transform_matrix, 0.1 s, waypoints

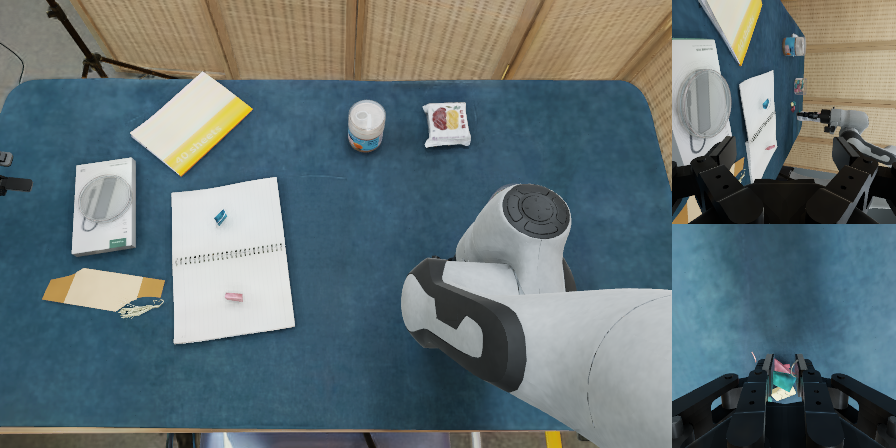R 445 -206 55, 1 0 -100, 18 98 0, 19. L 551 536 158, 7 -96 -26, 2 -26 97, 85. Camera 234 -14 824, 37 3 -93, 7 -100 -1
right matrix: -0.984 0.180 0.014 0.445 0.180 0.984 -0.003 -0.206 -0.014 0.000 -1.000 0.055; gripper: 0.019
left matrix: 0.997 0.023 0.074 0.551 0.077 -0.256 -0.964 0.536 -0.003 0.966 -0.257 0.158; gripper: 0.085

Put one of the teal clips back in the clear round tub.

right matrix: -0.996 -0.085 0.001 0.462 -0.085 0.996 -0.002 -0.225 -0.001 -0.002 -1.000 0.121; gripper: 0.000
left matrix: 0.997 0.024 0.078 0.551 0.082 -0.260 -0.962 0.536 -0.002 0.965 -0.261 0.158
